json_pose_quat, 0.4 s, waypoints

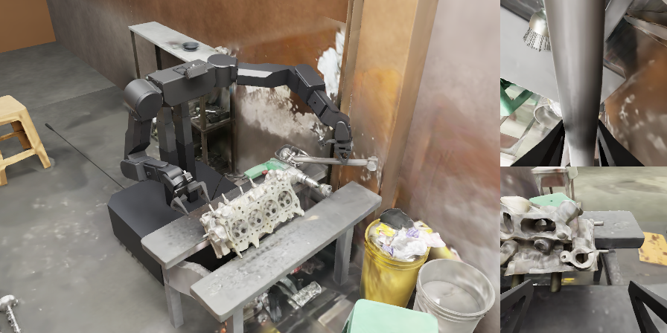R 371 -232 117, 93 -1 -38, -2 -100 -2, 99. L 580 391 152, 23 0 -97, -48 87 -12, 31. Camera 1494 -986 1219, -61 56 -56, 67 74 0
{"right": {"position": [0.371, -0.232, 0.117], "rotation": [0.003, -0.830, 0.013, -0.557], "gripper": 0.099}, "left": {"position": [0.580, 0.391, 0.152], "rotation": [0.113, -0.255, 0.960, -0.031], "gripper": 0.031}}

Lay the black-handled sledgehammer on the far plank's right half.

{"left": {"position": [0.623, 0.359, 0.158], "rotation": [0.146, -0.441, 0.879, -0.104], "gripper": 0.000}}
